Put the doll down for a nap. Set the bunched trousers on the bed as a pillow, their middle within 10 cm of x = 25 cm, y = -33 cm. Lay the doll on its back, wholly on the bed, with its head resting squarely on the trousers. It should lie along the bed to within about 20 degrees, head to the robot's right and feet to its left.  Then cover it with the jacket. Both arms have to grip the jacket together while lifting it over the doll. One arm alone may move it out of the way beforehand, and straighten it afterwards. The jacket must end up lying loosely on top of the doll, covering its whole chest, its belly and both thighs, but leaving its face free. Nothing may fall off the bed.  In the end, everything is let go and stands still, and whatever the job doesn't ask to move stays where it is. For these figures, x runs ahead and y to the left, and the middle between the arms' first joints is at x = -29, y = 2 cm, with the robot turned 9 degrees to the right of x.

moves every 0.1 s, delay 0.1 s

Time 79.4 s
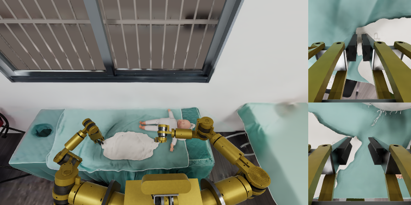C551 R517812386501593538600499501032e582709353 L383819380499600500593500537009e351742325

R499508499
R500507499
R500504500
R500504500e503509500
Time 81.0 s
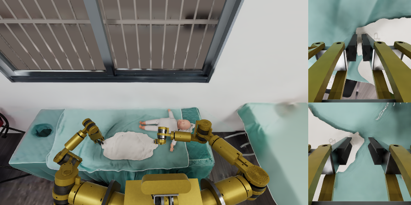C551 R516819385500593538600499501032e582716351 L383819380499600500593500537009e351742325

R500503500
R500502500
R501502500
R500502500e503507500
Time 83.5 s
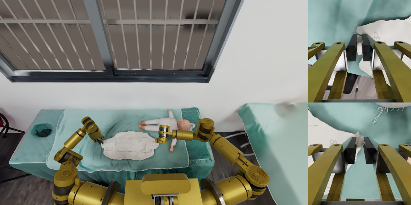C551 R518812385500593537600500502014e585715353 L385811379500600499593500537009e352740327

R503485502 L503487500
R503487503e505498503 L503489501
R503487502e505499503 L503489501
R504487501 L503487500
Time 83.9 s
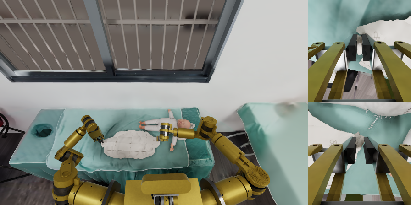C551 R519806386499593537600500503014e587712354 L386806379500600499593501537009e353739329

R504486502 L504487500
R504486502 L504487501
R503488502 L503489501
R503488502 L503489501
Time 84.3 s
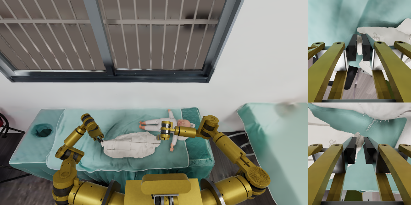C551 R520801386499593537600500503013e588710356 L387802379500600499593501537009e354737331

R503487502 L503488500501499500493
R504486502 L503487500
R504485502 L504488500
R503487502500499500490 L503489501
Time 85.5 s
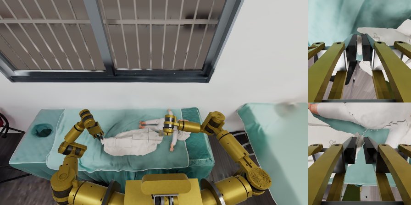C551 R524785387499593537600499504013e592701358 L392787378500600500592500539009e357731338

R504485502 L501486501
R503487502 L502488500
R503487502501499501490 L503489501
R503486501 L504488501
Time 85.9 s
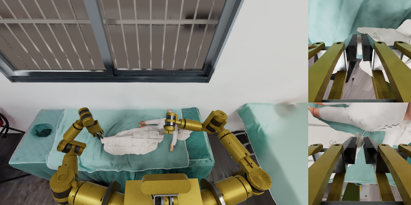C551 R525779387498593537600500505013e593697359 L392782378500600500592500539009e357727340

R504486502 L504487500e496485504
R504486502 L504487500e494483503
R503488502 L499488501501498500493
R501493501 L500494501
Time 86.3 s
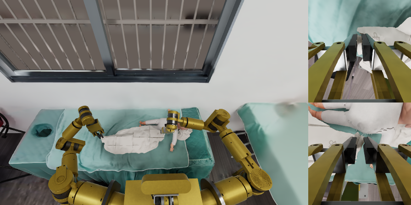C551 R527774388498593538600500505013e595695359 L394777378501600500592499540009e357723341

R500498500
hold
hold
hold
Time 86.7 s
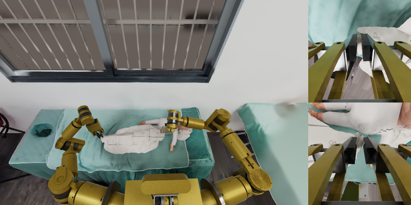C551 R527773388498593538600500505013e595694359 L394777378501600500592499540009e356723341

hold
hold
hold
R504499505500499500490 L504500501
R508499510 L508499503500499500493
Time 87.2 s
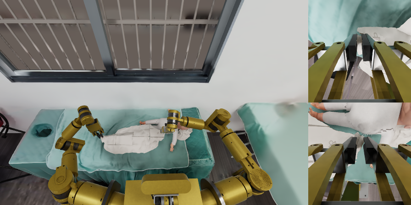C551 R527773388498593538600500505013e596694360 L394777378501600500591499541009e357723342

R510499512500499500490 L510499503500498500493
R510499512500498500490 L510500503
R508499509 L507500502e500492503
R508499509 L507499502500499500493e500491503
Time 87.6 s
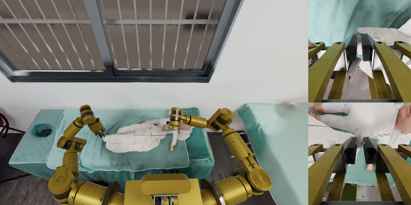C551 R531773393497593538600500508013e600694361 L399777379501600500591499542009e359722343

R508498510500499500490 L506499503500497501493
R509498512500498500490 L510499503
R510499512 L511499503500499500493
R507499508 L507500502
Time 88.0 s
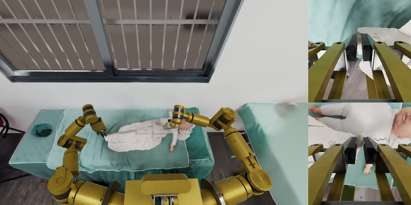C551 R534772397496593537599500510012e604694362 L402777381501600501589499545009e360720345

R507499508500499500490 L507500501
R508499510500498500490 L509500502500498500493e503494503
R510499512500498500490 L510499503e504493504
R510499512 L509499503500499500493
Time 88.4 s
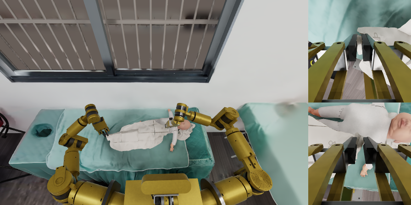C551 R537772401495593537599500513012e608693363 L405777382501600501588499547009e363719346

R507499508 L507500502
R507499508500499500490 L507500502500499500493
R508499510 L509499503
R510499512500499500490 L511499503500498500493
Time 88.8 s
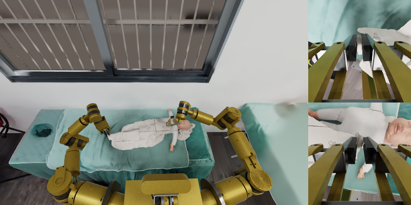C551 R539772405494593537599500514012e611693363 L408776383501600501588499548009e365718347

R510499512500498500490 L511500502
R507499508 L508500501
R507499508500499500490 L508500502500499500493
R509499511 L510499503
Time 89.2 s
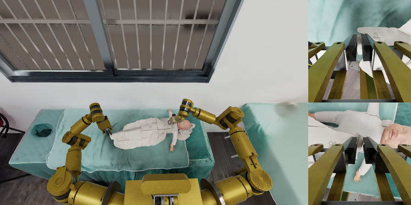C551 R542771408493593537599500517012e614693364 L412776384501600501586499551009e368718349

R510498512500499500490 L511499503500499500493
R510498512 L511499503500498500493
R507499508500499500490 L507500501
R507500507 L507500502
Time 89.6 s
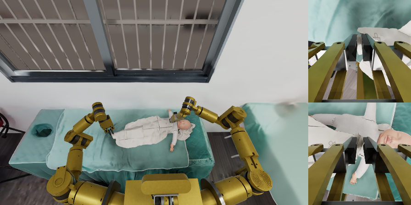C551 R546771413493593537598500519012e618693364 L416776385501600500585499553009e371717350

R508499510500498500490 L510500503500499500493
R510499512 L512500503500498500493
R510499512500499500490 L511499502
R507499507 L507499501
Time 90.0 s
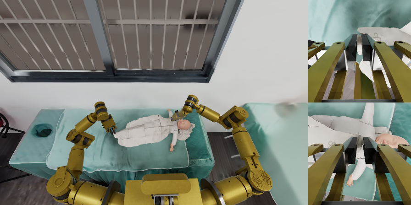C551 R548771417492593536598500522012e620693364 L419776386501600500584499554009e374717351

R507499508 L508500502500499500493
R508499510500498500490 L510500503500498500493
R509499511 L511499503
R510498512500499500490 L512499503500498500493
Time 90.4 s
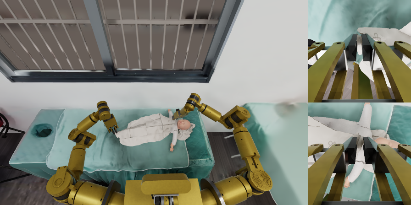C551 R551770420491593536597500524012e622693364 L423776387501600500583499556009e377716353

R507499509 L509500502
R508499509 L509500502
R509499510500498500490 L510500502500499500493
R510499511 L512499502
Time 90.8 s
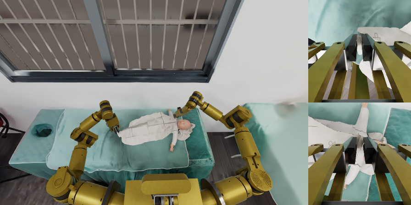C551 R554770424490593536597500526012e624693364 L427776388501600500581499558009e380715354

R510499512500499500490 L512499503500498500493
R506499508 L508500502
R506499507 L508500502
R508500510500498500490 L510500502500499500493
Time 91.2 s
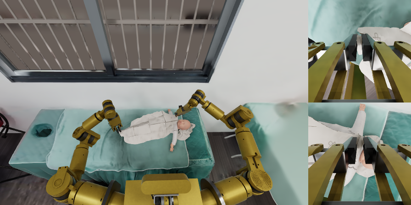C551 R557769428490593536596500527012e626693364 L430776389501600500580499560009e384714355

R509500512 L512501502
R510500512500499500490 L512501503500498500493
R506500507 L507500502
R505503507 L505504504
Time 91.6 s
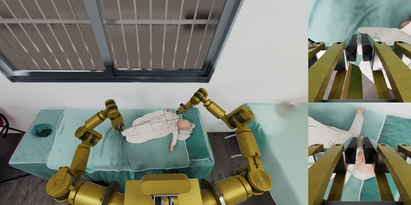C551 R560769433489593536595500530012e627693364 L434776391501600501578499562009e387714355

R504505509 L505509506
R505506510500499500490 L506511507
R504507510 L506512507
R503505507 L504508504
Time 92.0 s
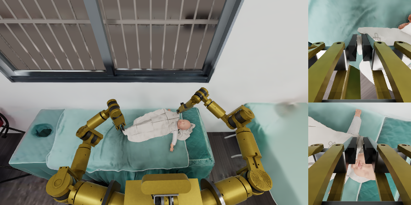C551 R562771437489593536595500531012e627694364 L436780394501600501578498562009e389714355

R502505505 L502508503
R501507506 L501511505
R501509506 L501513505
R501509506 L501513505
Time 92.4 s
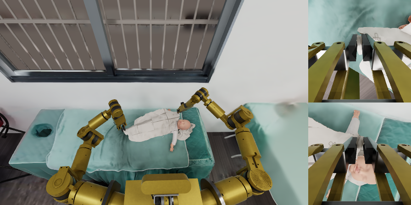C551 R562774439489593536595500531012e626695364 L437784396501600501578498562009e390715355

R501509506 L501513506
R500507505 L500510504
R500507504 L501511503
R501508504 L501513504
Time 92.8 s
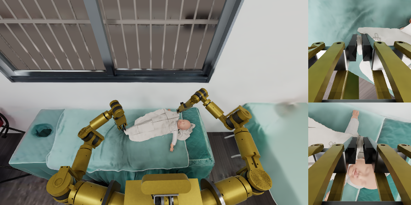C551 R562777441489593536595500531011e625696364 L437788399501600501578498562009e391717355

R501509504 L501514504
R501509504 L501514503
R500509504 L502514503
R500507503 L501512503
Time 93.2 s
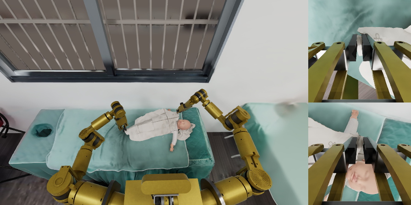C551 R562780443489593536595500531011e624698364 L438794400501600501578498562009e392719354

R500507502 L501512503
R501508503 L502513503
R501509503 L502514502
R501509503 L501513502
